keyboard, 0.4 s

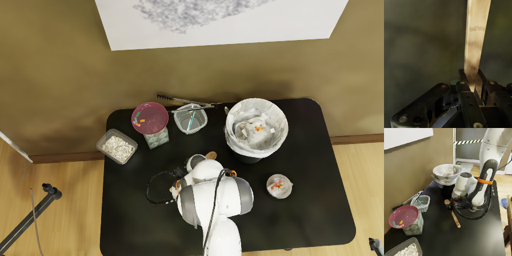R 3 1546 558, -5 97 25, -65 -22 73, 16. Camera 1602, 0 89 46, 100 0 0

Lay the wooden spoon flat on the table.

> f17 s1 x16
